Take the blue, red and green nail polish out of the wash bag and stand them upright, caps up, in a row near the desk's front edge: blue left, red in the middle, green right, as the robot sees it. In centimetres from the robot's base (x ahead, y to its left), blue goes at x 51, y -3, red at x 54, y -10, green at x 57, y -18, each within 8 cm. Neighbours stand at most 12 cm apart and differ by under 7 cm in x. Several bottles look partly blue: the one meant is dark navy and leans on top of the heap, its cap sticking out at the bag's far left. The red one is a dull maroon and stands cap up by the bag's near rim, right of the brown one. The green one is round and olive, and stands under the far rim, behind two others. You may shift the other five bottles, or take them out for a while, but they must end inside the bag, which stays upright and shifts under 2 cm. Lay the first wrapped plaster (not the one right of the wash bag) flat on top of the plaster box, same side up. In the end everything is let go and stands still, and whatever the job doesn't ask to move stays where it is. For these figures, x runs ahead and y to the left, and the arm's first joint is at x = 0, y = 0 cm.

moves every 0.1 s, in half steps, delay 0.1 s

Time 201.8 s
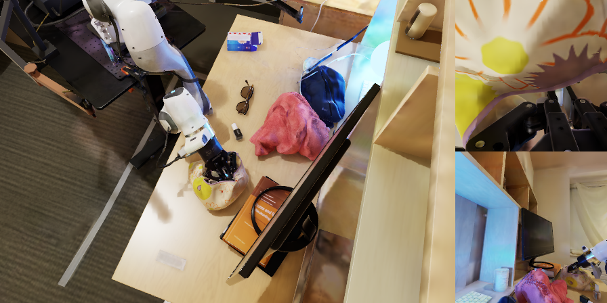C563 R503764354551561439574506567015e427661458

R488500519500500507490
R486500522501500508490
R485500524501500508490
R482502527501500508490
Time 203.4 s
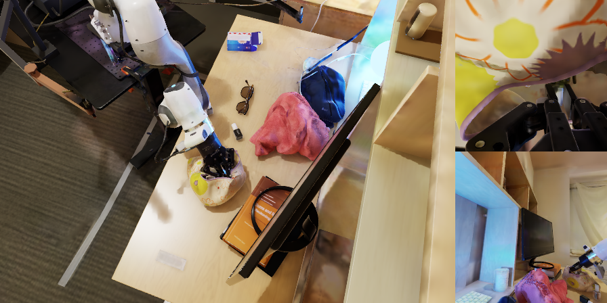C563 R501764358547564439574509567015e430656461

R504502498
R504502498
R504502498
R504502498
R504502498
R504502498
R504502498
R502502497
R504502498
R502502497
R502502497
R502502497
R502502497
R502502497
R502502497
R502502497
R502502497
R502502497
R502502497
R502504497
R501508498
R500510500
R500512500
R499514502
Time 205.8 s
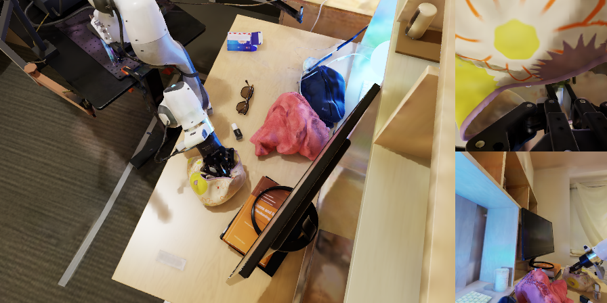C563 R501764358547564439574510567014e430657461

R499516502
R499516502
R499516502
R499516502
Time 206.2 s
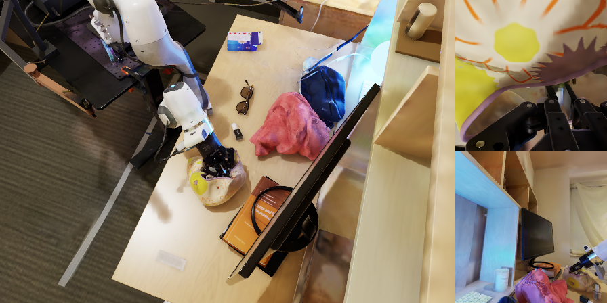C563 R501764358548563439574509567014e430657461

R499516502
R499516502
R499516502
R499516502
R499516502
R496524505
R494532508503500502490
R492540511504500505490
R489548514505502506490
R487556518507502508490
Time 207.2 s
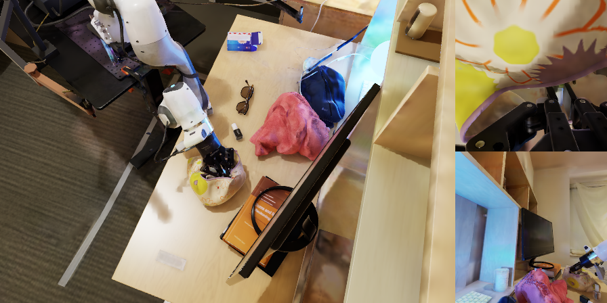C563 R501764358548562438574510567014e430657461

R484564521510500507490
R482570524511500508490
R481576526511500508490
R481576526511500508490
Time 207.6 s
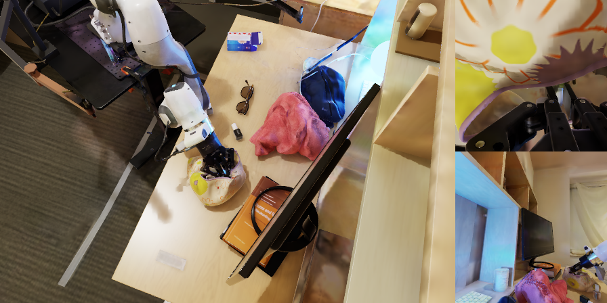C563 R501764358547562438574510566014e431658461

R479582529513500510490
R477588530514500511490
R476592532514500511490
R475592534514500511490
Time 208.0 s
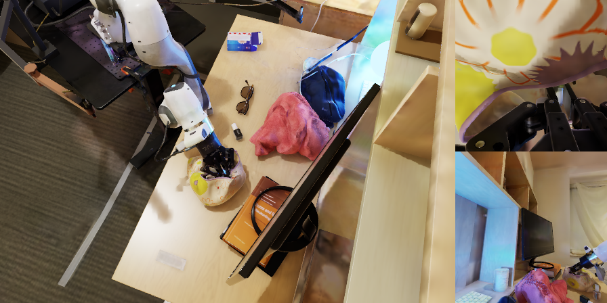C563 R501764358548562438574510567014e431658461

R474592535514500511490
R471592539516500512490
R470592540516500512490
R469592542515500514490
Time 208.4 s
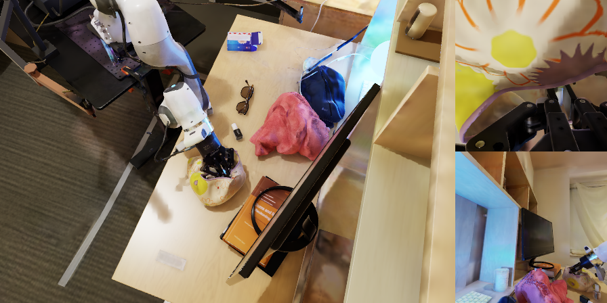C563 R501764358548562437574510567014e431658461

R468592543515500514490
R468592543516500512490
R468592543516500512490
R468592543518502513490
R468592543518502513490
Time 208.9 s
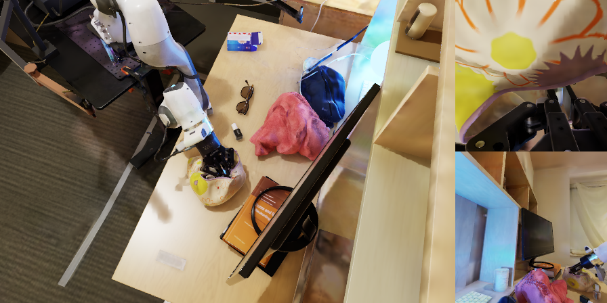C563 R501764358548561437574510567014e431658461

R468592543518502513490e496516492
R468592543518500513490
R468592543518500513490
R468592543518500513490
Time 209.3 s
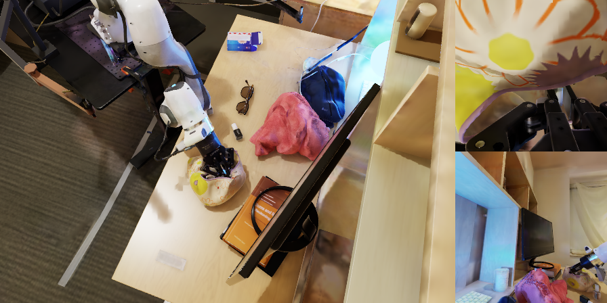C563 R501764358548561436574511566014e431658462

R468592543518500513490
R468592543519500512490
R468592543519500512490
R467592541519500512490
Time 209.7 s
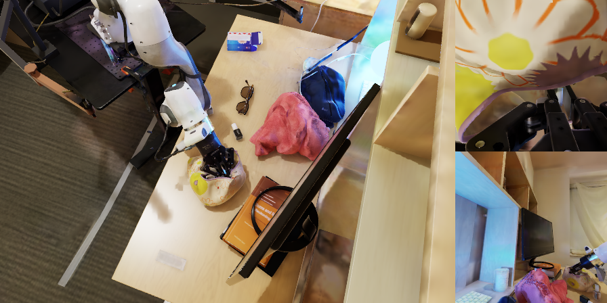C563 R501764358548561436574511566014e431658462

R467594545519500512490
R465594547520500513490
R463596550520500513490
R462596551520500513490
R461596553520500513490
R458598556522500514490
R457598558521500516490
R456598559522500517490
R457598558522500517490
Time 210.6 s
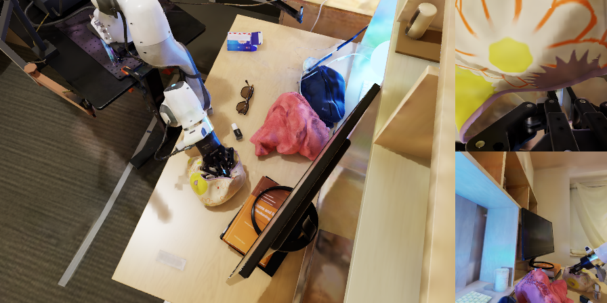C563 R501764359548560436574511566014e431658462

R458598556522500517490
R459598555524500515490
R462596551522500514490
R465592551520500513504
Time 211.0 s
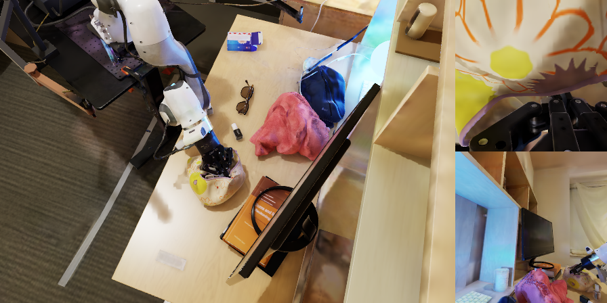C563 R500766360547562437574511566005e431658462

R466578539517500510506
R465574537517500510506
R465574537517502510505
R465574537517502510505
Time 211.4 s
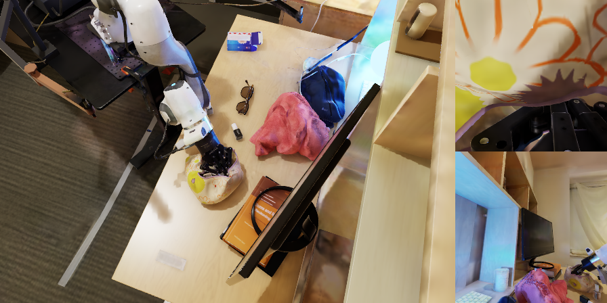C563 R500767361547563438574511567005e431658462

R472562531514500508505
R478550526512500507505
R483538520509500504505
R489524514506500505505
R493514510503500502505
R498504506503500500505
R501504506
R505498504501500498500
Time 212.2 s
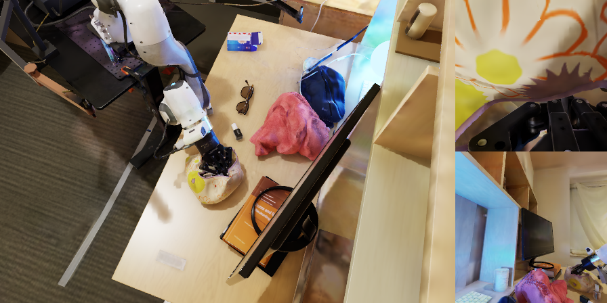C563 R499767361547562437574512567009e431657462

R501492506504502498500
R498488509507504498500
R492480507510506497509
R488474506512506497509
R485474506514506498507
R482474501512508497500
R482472497511506496500
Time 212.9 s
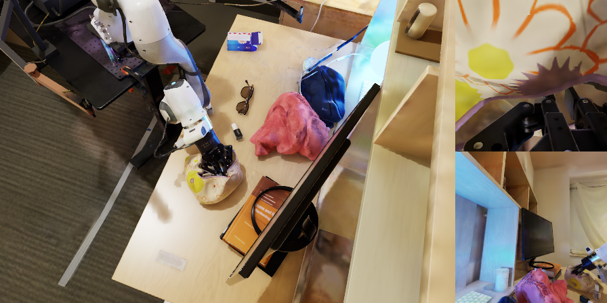C563 R499766362546564438574511566019e431656462

R485472496508506496500e471470496
R490472497506504495500
R490472497505504496500
R491474498
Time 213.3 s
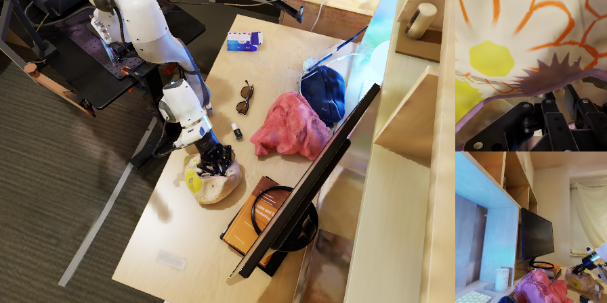C563 R498766362545565439576508565019e429655462

R490472497
R492474497
R495478496
R500486500
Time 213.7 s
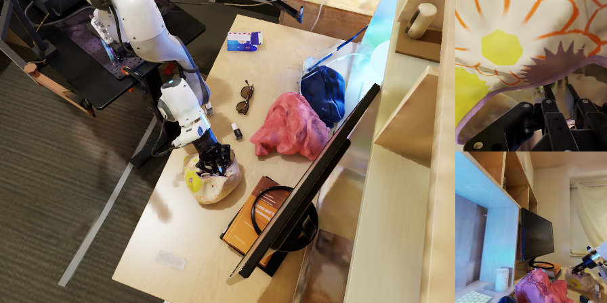C563 R497764361545566440576507564019e428653461

R504492501
R507496500
R507500498
R505500496
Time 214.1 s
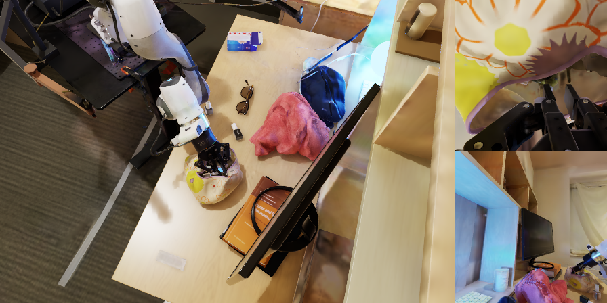C563 R496763362545566440576506564019e427651462

R504500495
R504500495
R504500495
R504500495
R504500495
R504500495
R504500495
R504500495
R504500495
R502502497
R501502498
R503504500
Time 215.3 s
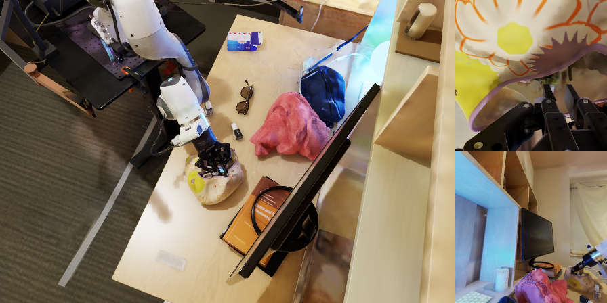C563 R497762361545566440576506564019e427651462

R501504498
R498506499497502500500
R496508499497506500500
R494510498495510504500
R492510497495514506500
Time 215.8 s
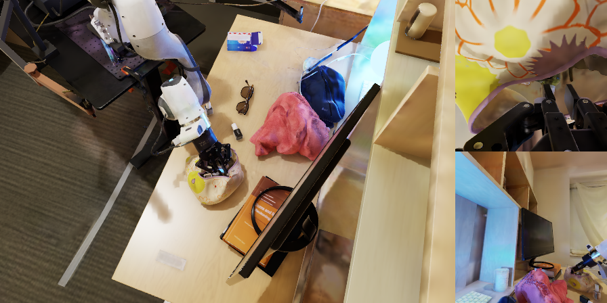C563 R497763361544565438577507563019e429652462

R494508495495514506500
R495506496495512506500
R493504492496510505500
R490504490496508505500
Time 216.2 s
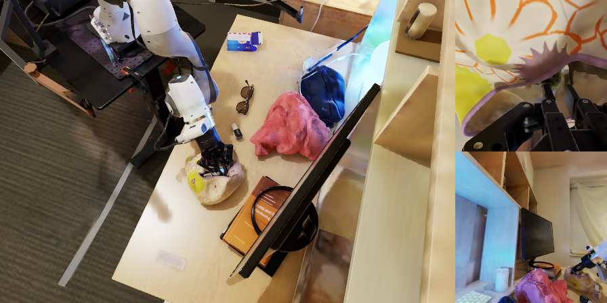C563 R498764361539565434581510557019e435653466

R488504489499506504500
R487504490
R488504493
R489504494
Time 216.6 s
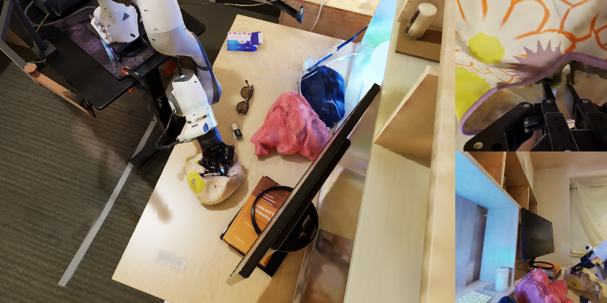C563 R498764361536564433583511555019e438654468

R488504496
R490506497
R493506500
R497506500
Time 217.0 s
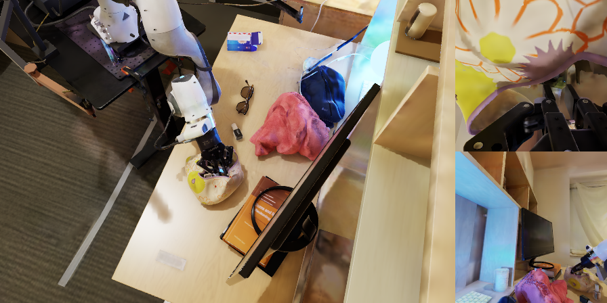C563 R497764360536564432583512555019e438654468

hold
hold
hold
hold
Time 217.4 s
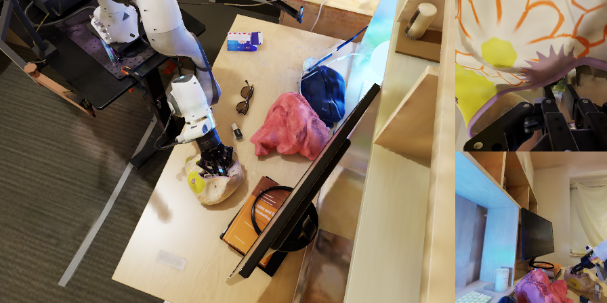C563 R496765360535565433583512555019e438654468

hold
R502498497
R502500494
R504500491
R506500489
R506502489
R507502488
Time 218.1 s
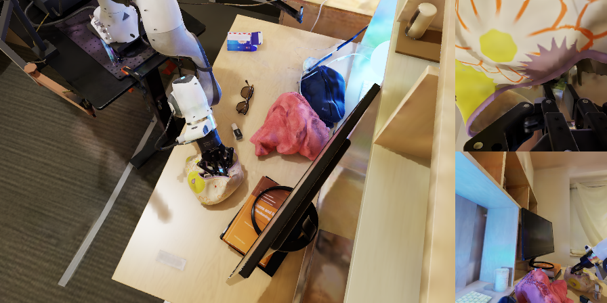C563 R497764359535565433583512555019e438654468

R504502488
R504502488
R504502488
R504502488
